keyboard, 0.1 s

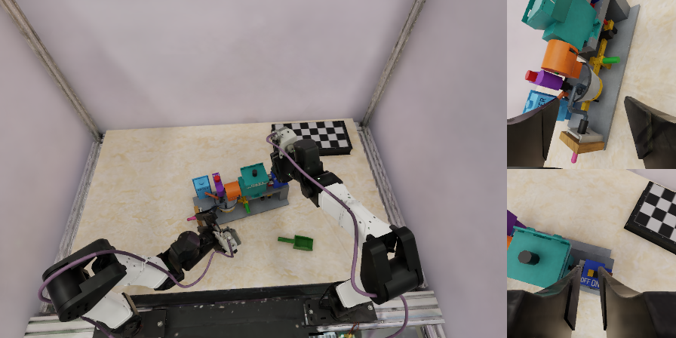R 74 783 543, -47 50 72, 84 0 54, 25. L -99 873 397, 61 22 76, 47 67 -58, 90. Camera 983, 0 83 56, 100 0 0

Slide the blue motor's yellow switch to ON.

R> f3
